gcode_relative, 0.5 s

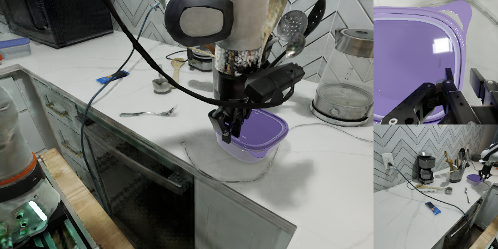R 418 -326 65, 0 -1 -100, -100 2 0, 29. Camera 33 -603 430, 54 61 -58, 74 -67 -2

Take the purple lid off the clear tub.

G91 G1 X0.1 Y0.0 Z-0.3 A0.0 B0.0 C0.0 S29.7
